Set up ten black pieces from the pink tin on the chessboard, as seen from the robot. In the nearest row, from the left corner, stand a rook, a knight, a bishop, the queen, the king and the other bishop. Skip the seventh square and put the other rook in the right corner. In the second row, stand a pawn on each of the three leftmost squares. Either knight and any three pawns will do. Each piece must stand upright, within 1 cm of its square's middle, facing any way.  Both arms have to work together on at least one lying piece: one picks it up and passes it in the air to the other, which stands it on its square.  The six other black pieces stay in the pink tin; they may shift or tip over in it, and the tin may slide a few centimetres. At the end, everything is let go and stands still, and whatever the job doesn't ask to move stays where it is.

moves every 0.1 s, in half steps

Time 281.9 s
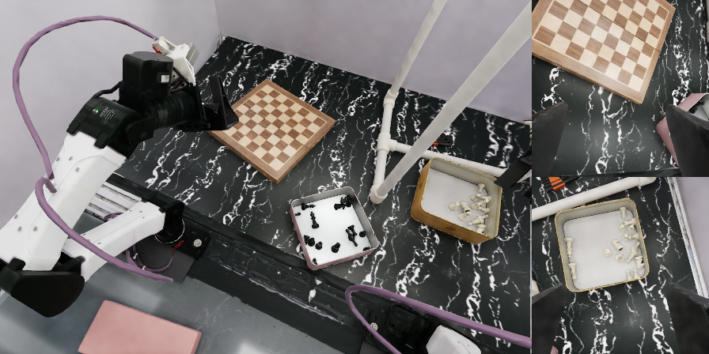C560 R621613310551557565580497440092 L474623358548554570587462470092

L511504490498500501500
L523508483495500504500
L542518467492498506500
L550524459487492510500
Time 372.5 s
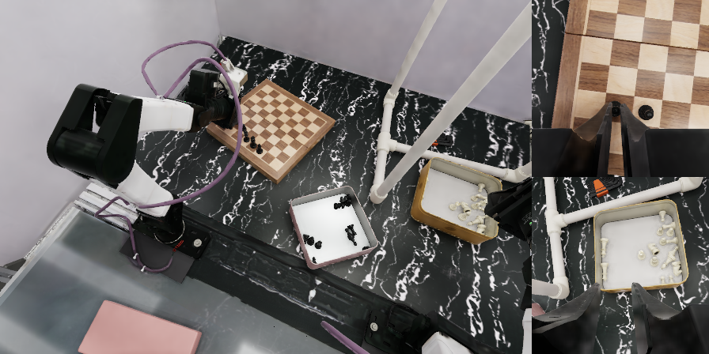C560 R611620308539541582586515451030 L479665395545560566582501443008

L501510497496498502511
L501508497496498502510
L501508497
L501506497
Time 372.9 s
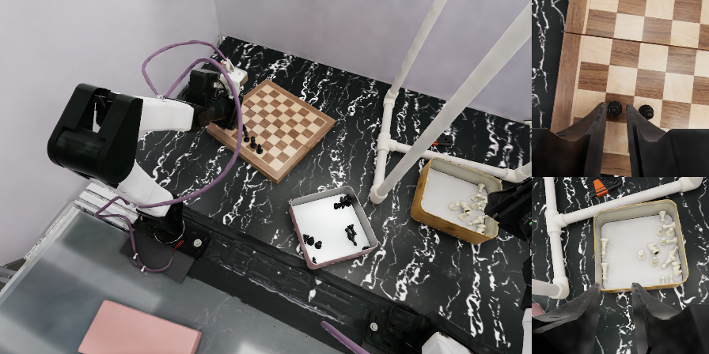C560 R611620308539541582586515451030 L479665395545560566582501443018

L501506497
L499506498
L498488501502498499500
L498468505507498497500
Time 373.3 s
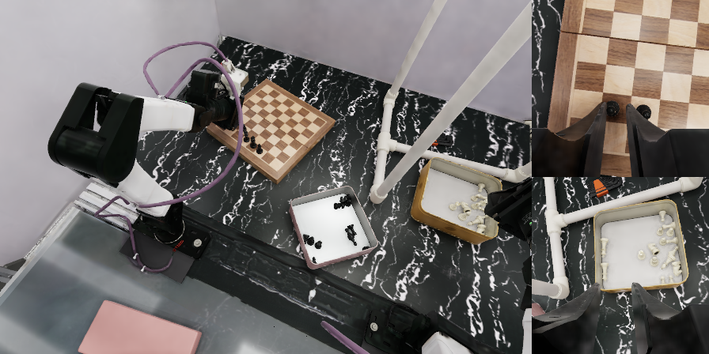C560 R611620308539541582586515451030 L480666395545561565582500443018

L505432497507500497500
L514398491507502497500
L538402472506508499500
L557424461506512499500
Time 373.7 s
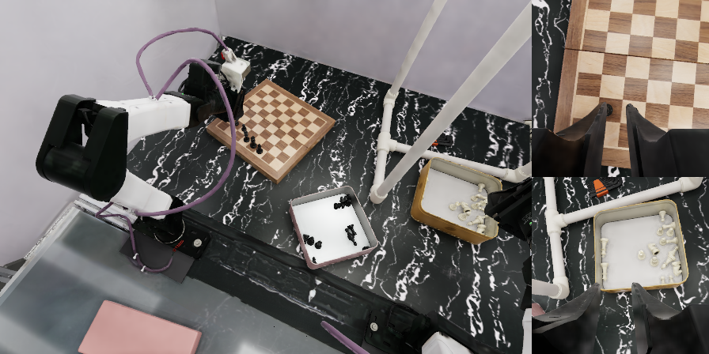C560 R611620308539541582586515451030 L484655393548557567580502440018

L564466439498516501500
L537494452493510503500
L534494455495508503500
L541488455498508501500
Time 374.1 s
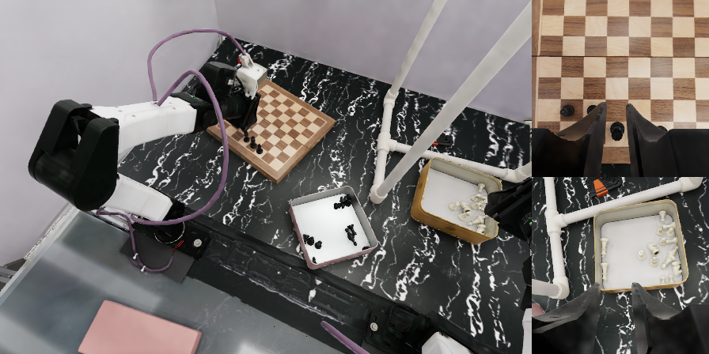C560 R611620308539541582586515451030 L493654385553559561575501433018

L554484446501510502500
L545484455500510500500
L540486457500508500500
L541486459500508500500
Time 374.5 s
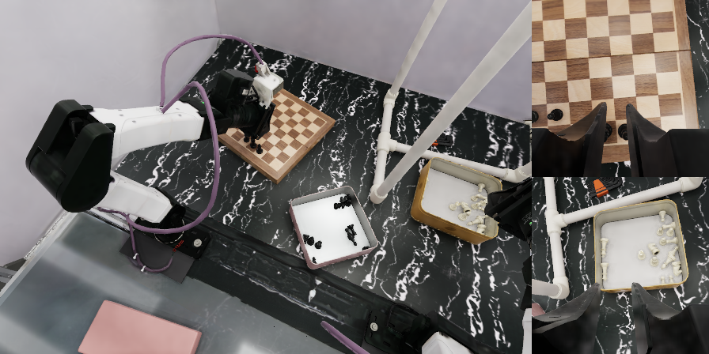C560 R611620308539541582586515451030 L502653377558560555568501427018

L553484449500510500500
L544484457502510499500
L544482462502508499500
L548480465502508499500
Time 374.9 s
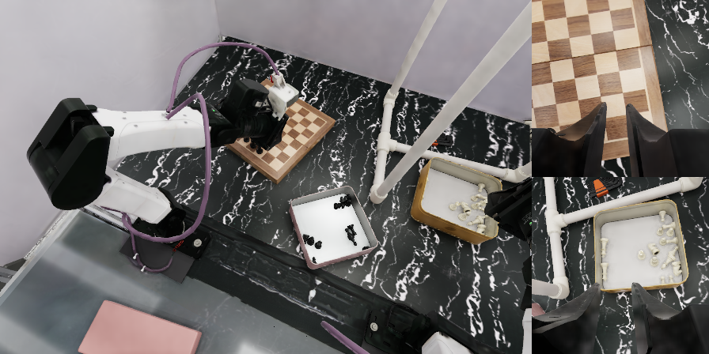C560 R611620308539541582586515451030 L510654368563560550562500421018

L561480456502510499500
L553478467502508499500
L552478469502506499500
L552478469502506499500
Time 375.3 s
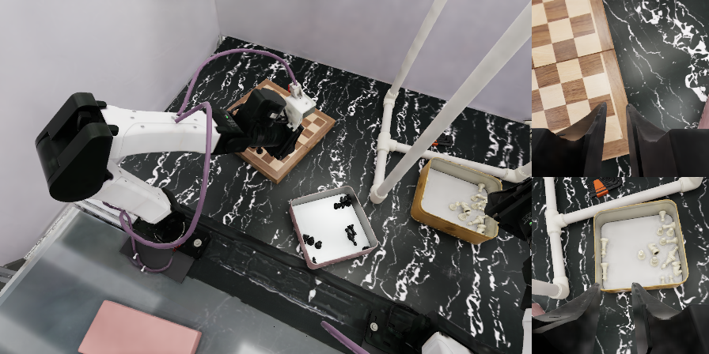C560 R611620308539541582586515451030 L519653361566561544555501417018

L565478459502510499500
L553480467502508499500
L551480468502508499500
L554480469502508499500
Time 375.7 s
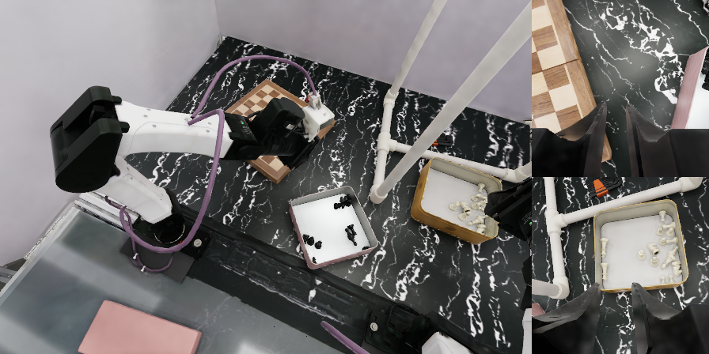C560 R611620308539541582586515451030 L528653353569561539549501413018

L567478458502512499500
L555480466502510499500
L552480465500508500500
L555480466501508497500
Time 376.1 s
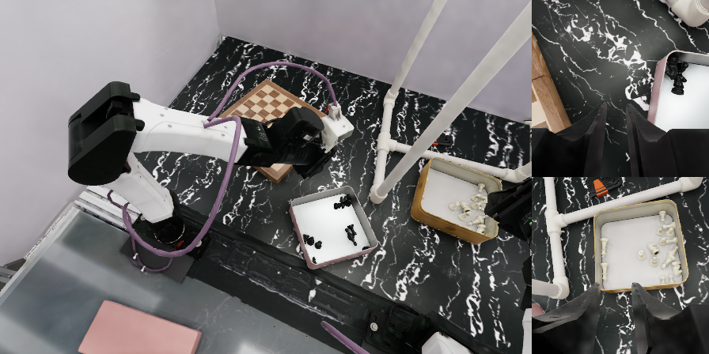C560 R611620308539541582586515451030 L537653346572562533541500409018

L568478457501510497500
L554480464501510497500
L557478465501510497500
L557476467501510497500
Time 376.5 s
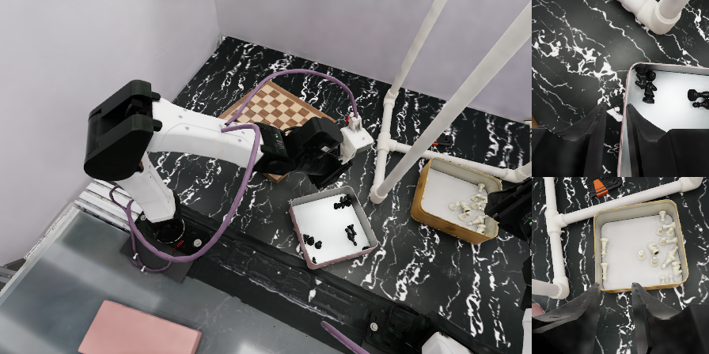C560 R611620308539541582586515451030 L545653338574562527534500406018

L566476461501512497500
L555482461502510499500
L537502474500506500500
L522512490
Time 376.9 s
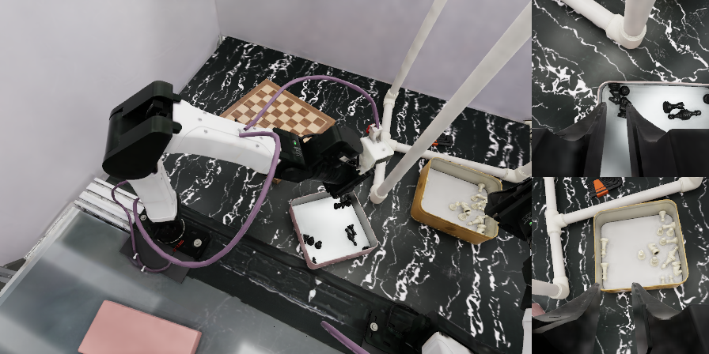C560 R611620308539541582586515451030 L553653332575562522528500404018

L517518499
L518514501503500497500
L520508500502500495500
L515506500504500494500
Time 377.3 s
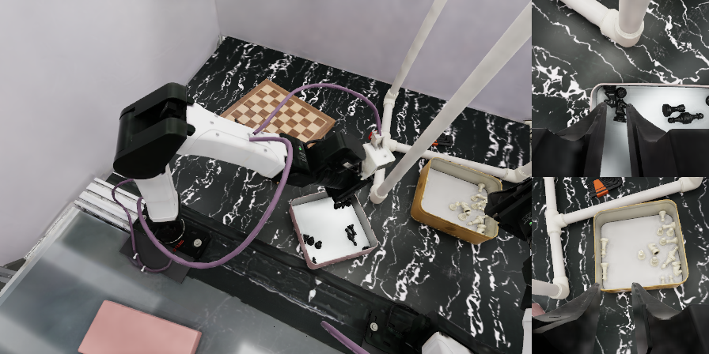C560 R611620308539541582586515451030 L555657331574563521527500404018

L513510500
L511512499
L509512500
L508510503503500497500
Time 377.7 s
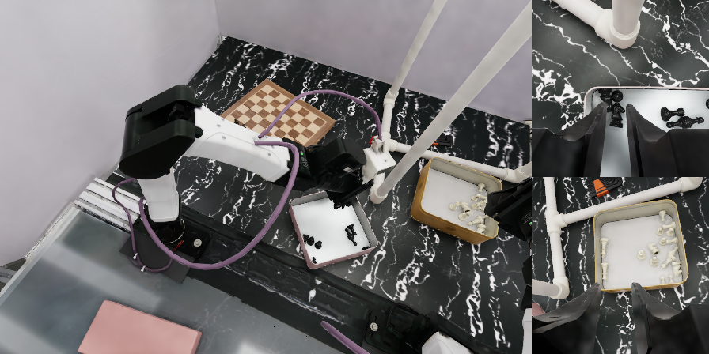C560 R611620308539541582586515451030 L556660330575563520527500404018

L506504504
L507500506
L504498505
L504498505
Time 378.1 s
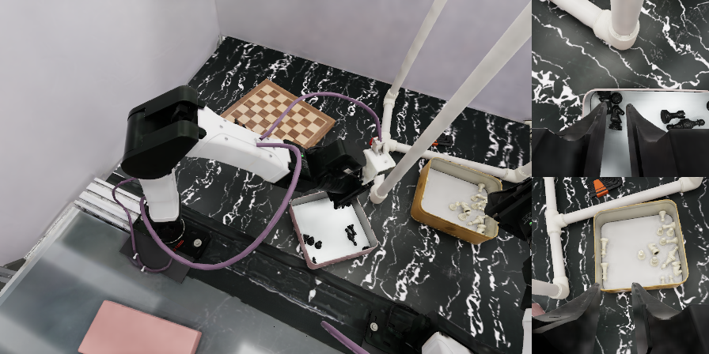C560 R611620308539541582586515451030 L556660330576562520527500404018

L502498504
L502498504
L500498504
L500500504
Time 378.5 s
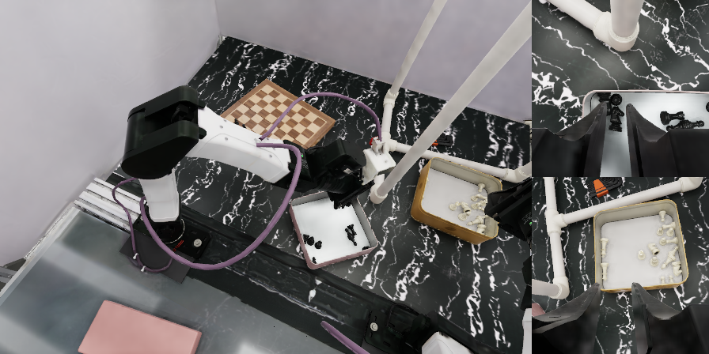C560 R611620308539541582586515451030 L557660330576562521527499404018

hold
hold
hold
L499506503
L499514503
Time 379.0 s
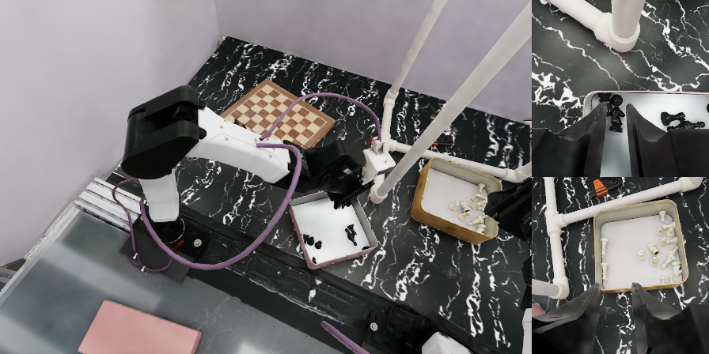C560 R611620308539541582586515451030 L557660330576561521527500404018

L500528500
L502536499
L502528499
L508522503
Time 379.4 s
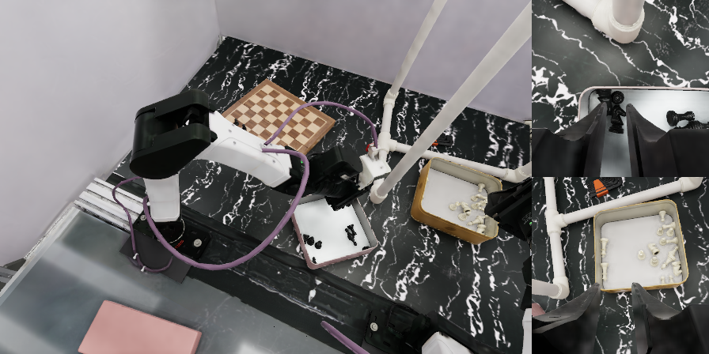C560 R611620308539541582586515451030 L556666330575563521527500404018

L512514503
L515514504
L510512502
L508510503
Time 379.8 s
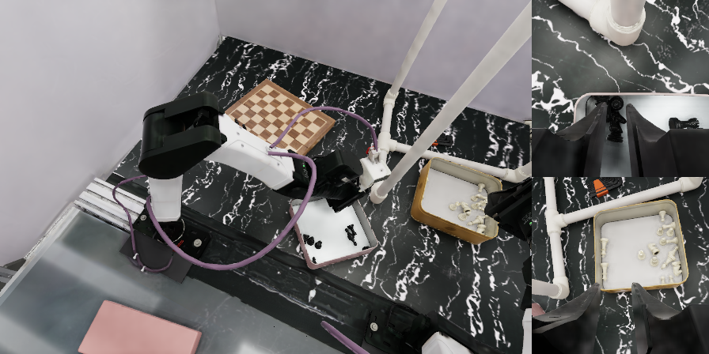C560 R611620308539541582586515451030 L557669330575562521527500404018

L508508503
L510512502
L510516502
L507512501
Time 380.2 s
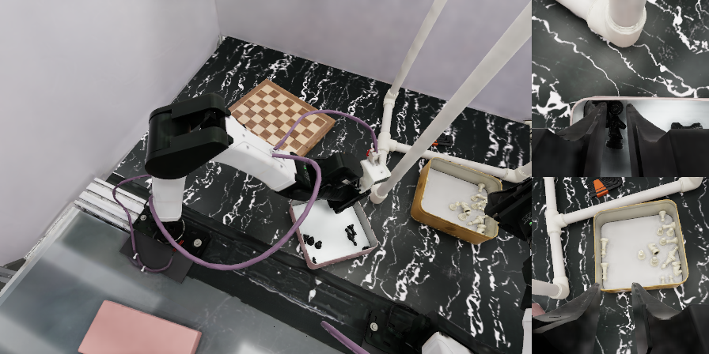C560 R611620308539541582586515451030 L558671330576562521527500404018

L504504500
L504498500
hold
hold
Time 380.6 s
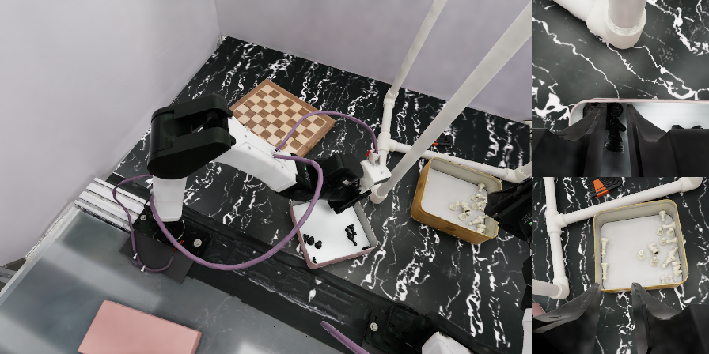C560 R611620308539541582586515451030 L559671330576561521527500404018

hold
hold
L500500500498500501488
L500500500498500501488
L500500500498500501492
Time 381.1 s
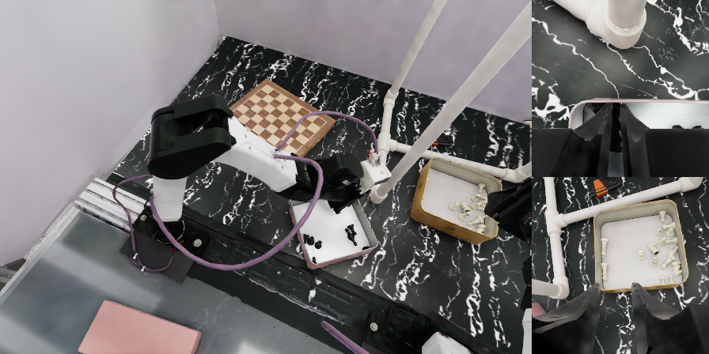C560 R611620308539541582586515451030 L559671330576561521527500404008

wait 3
L498486496
L497474495
L493442485
L490408478
L478374481499498498500
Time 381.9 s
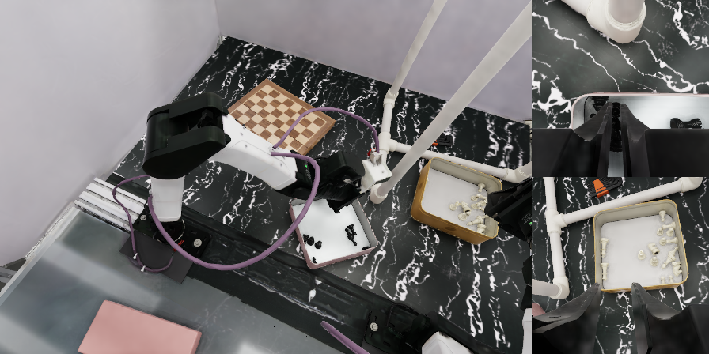C560 R611620308539541582586515451030 L557668330574564521526501404008

L474348486501494493500
L453378513502488495500
L434422537501480497500
L420464555499478503500
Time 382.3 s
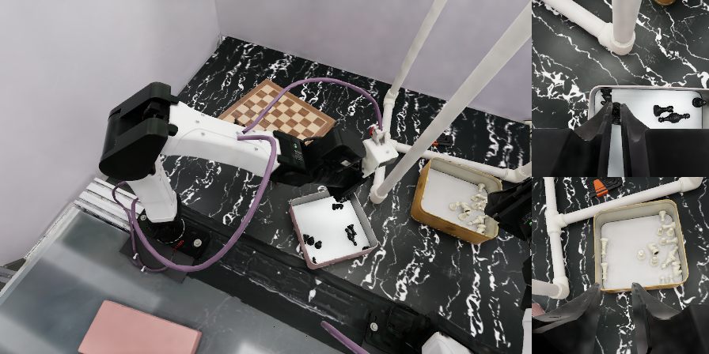C560 R611620308539541582586515451030 L553650330577559523529500404008

L432490549499480507500
L428500553501478506500
L431496552501480502500
L418494560500478500500
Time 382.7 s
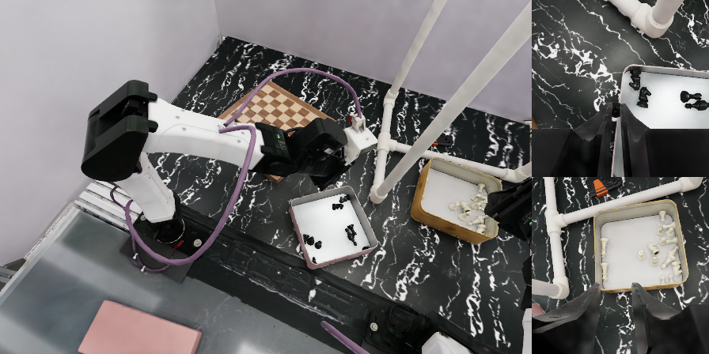C560 R611620308539541582586515451030 L544651338573562530537501407008

L435484554501480497500
L438482553501482497500
L437488549502484499500
L425496557501480502500
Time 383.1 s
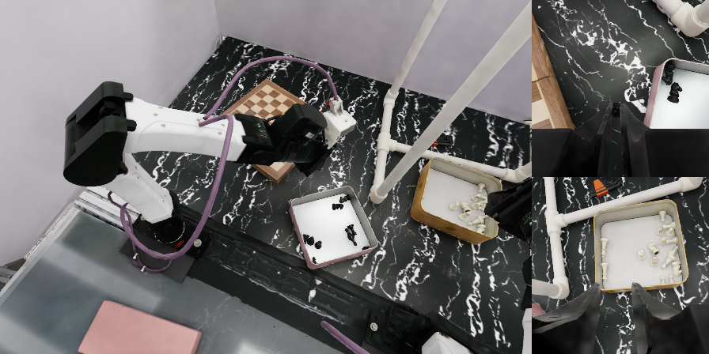C560 R611620308539541582586515451030 L536649346571560536546500411008

L437496545501486502500
L438492542502488499500
L436494543502488499500
L423496553502484499500
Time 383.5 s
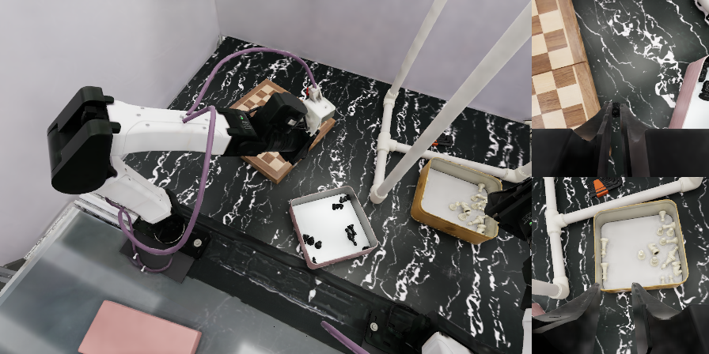C560 R611620308539541582586515451030 L525649356566560545555501417008

L441492543502488499500
L442492540502490499500
L442496540501490502500
L428500549501488502500
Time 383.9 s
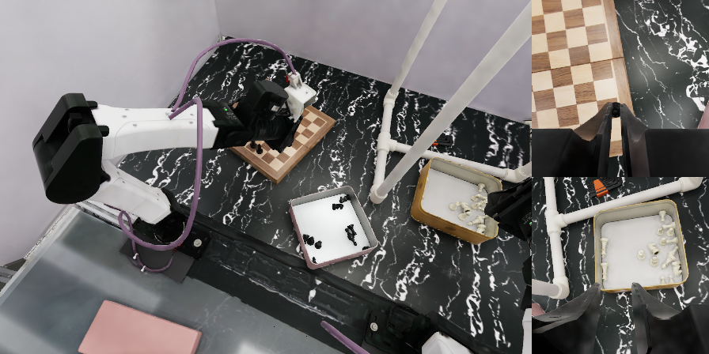C560 R611620308539541582586515451030 L516648365562559551563501422008

L440498537501490502500
L441498534500492500500
L442498536500492500500
L430500548500488500500
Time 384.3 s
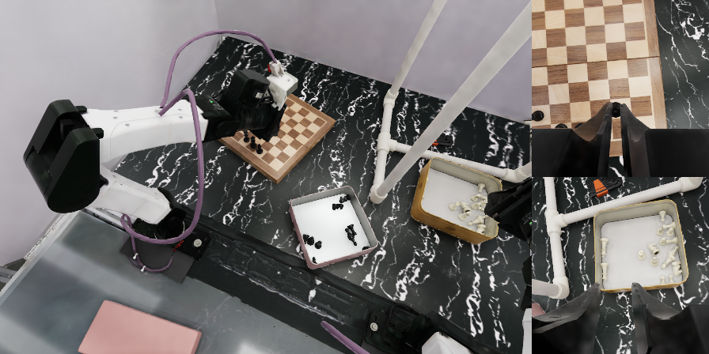C560 R611620308539541582586515451030 L507648373558559557569501428008

L443500535500490500500
L446498531500492500500
L445498534500492500500
L433496546502488499500
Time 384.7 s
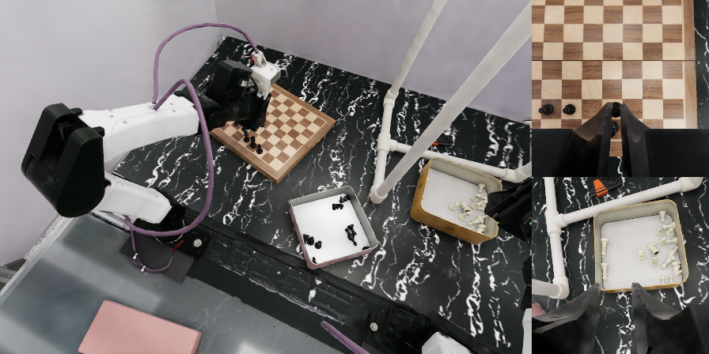C560 R611620308539541582586515451030 L498648381552559561575501434008

L444496537502492499500
L450496534502494499500
L451496538502494499500
L439494550502490499500
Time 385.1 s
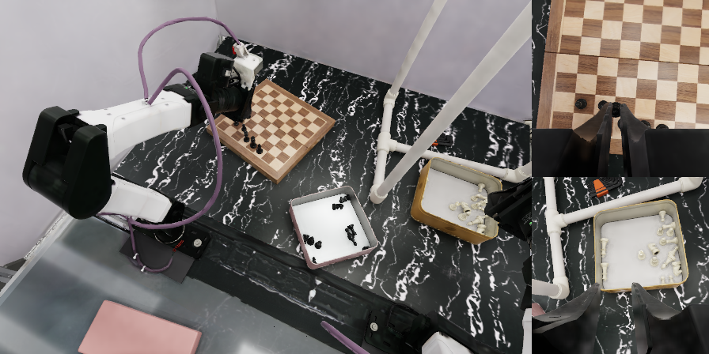C560 R611620308539541582586515451030 L488648388547559565581501441008

L453494542502492499500
L457496546504492498500
L460492552507492497500
L452492562509490496500
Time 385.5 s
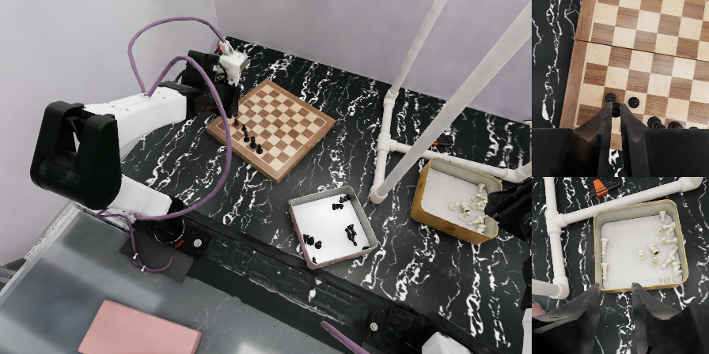C560 R611620308539541582586515451030 L478652394541562567585501447008

L464486556511492495500
L484494542513498494500
L503500530513504494500
L506508523513504494500
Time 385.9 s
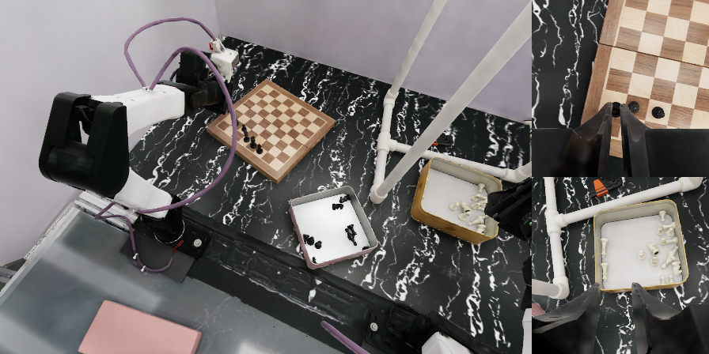C560 R611620308539541582586515451030 L474654399539561570587501451008

L502520514509502496500
L499524507505502497500
L499518507505502497500
L500510509507502497500
